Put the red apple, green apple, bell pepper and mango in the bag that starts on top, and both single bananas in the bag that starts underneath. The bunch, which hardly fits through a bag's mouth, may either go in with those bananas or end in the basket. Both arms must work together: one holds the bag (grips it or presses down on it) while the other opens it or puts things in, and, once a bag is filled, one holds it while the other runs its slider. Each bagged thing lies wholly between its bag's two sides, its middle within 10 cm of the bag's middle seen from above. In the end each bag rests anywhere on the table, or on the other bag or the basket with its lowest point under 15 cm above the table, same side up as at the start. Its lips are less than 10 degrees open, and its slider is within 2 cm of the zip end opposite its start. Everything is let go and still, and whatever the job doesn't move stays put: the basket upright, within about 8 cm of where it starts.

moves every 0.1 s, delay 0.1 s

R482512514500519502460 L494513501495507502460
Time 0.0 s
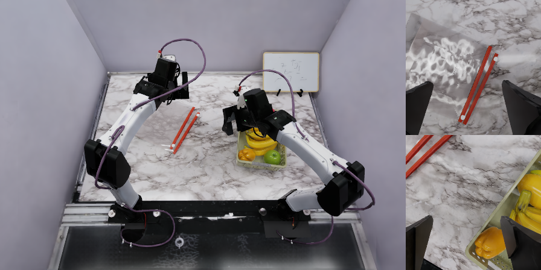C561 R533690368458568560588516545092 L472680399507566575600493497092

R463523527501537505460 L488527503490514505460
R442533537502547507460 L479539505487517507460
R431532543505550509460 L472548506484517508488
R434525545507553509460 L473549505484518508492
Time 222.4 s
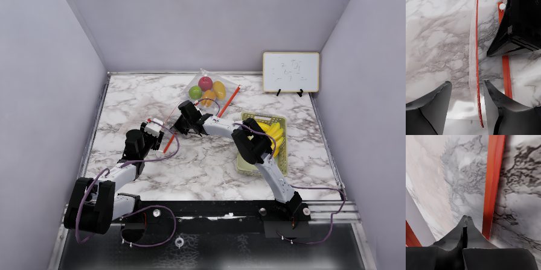C561 R466737391445569547564571471000 L452718376530532590589524461041

R498505501 L500516502
R498504501 L500519500497502501500
R499505502 L500518499497502502500
R499504501 L500516498497502502500
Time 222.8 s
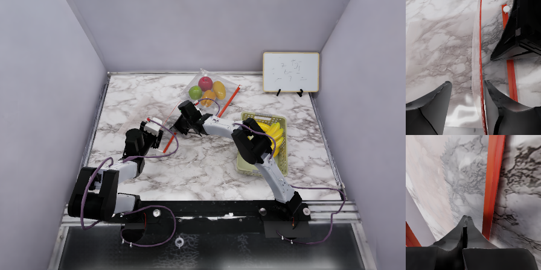C561 R466737391444568547563572471000 L451721378530533589589524461041

R500504500 L499515498497502502500
R501504500 L499515499496502502500
R501504499 L499514499497502502500
R501504499 L501510499498503501500
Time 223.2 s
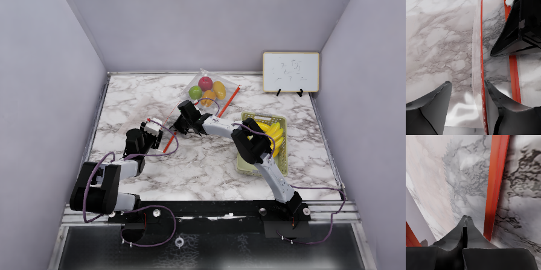C561 R465737392444568547563572471000 L450724378529536589589523462041

R502504499 L502506499499503501500
R502504499 L503504498500503501500
R502504499 L503503498500503501500
R502504499 L503503498499503501500
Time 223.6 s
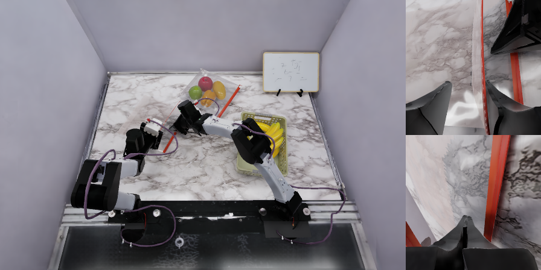C561 R465737392444568547563572471000 L450724378529536589589523461041

R502504499 L503504498499503501500
R502504499 L503505498499503501500
R502504499 L502505498
R501504499 L501504498
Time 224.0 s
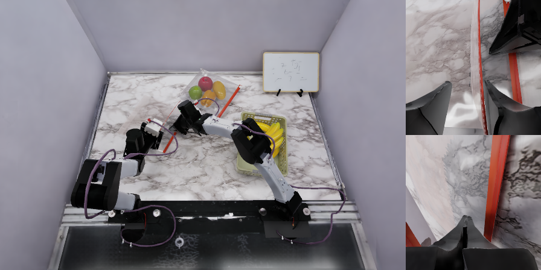C561 R465737392444568547563572471000 L451725378531536588588523459041

R502504499
R501503499
R501503499
R501503499
R501503499
R502503499
R501503499
R501503499
R501503499
R501503499
R501503499 L499501499499499500460
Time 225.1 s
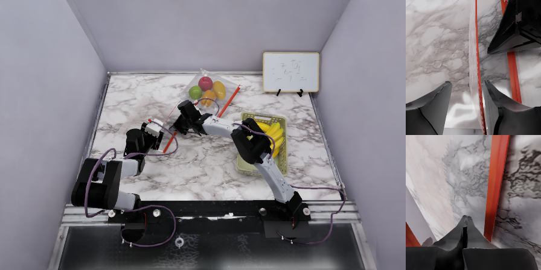C561 R465737392444568547563572471000 L451725378532536588588524458041

R501503499 L499501499499499500460
R501503499 L499501499499499500472
R501503499 L500501498
R501503499
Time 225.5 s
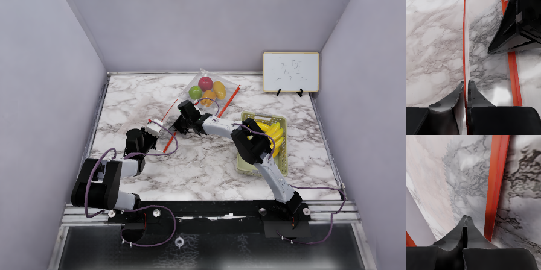C561 R465737392444568547563572470000 L451725378531536588588524459002

R501503499 L500501499
R502502499499499499500 L498498497500498506499
R502500499 L497495496501497513499
R503498498498499497500 L497490496503497516499
R503495498498499496500 L498489496504497517499
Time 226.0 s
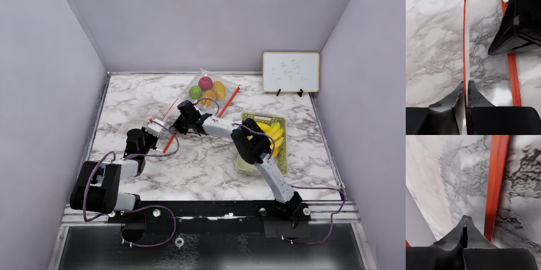C561 R465737391444568547563572471000 L451723377529536589586531460002

R504493498497499494500 L498487497504498517499
R505492498496499493500 L499485498505498516499
R504489500496500492500 L499482499506497518499
R503487502497500492500 L499479501507497518499
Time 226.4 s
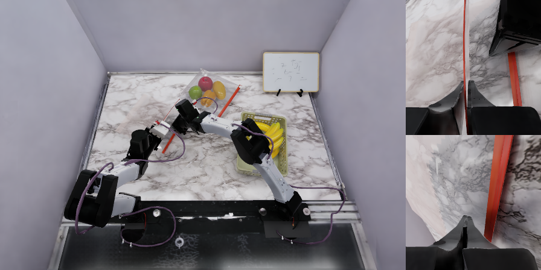C561 R465737390448574543567567468000 L453720375525536590581543460002

R500484506499500494500 L499476502508497519499
R496480508501500497500 L500472504509498518499
R496478510 L500471505510497517499
R497475510503500502500 L500470506510497516499
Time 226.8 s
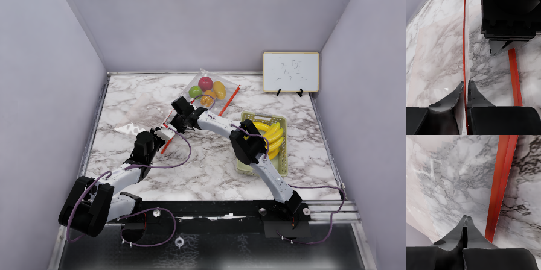C561 R464736390454579541572560465000 L455716374520535591572558462002

R498476508504500503500 L501469507511497516499
R497477508504500504500 L500467508511497515499
R497477508504500504500 L498470509510496512499
R497477508504500504500 L500469509511497510499
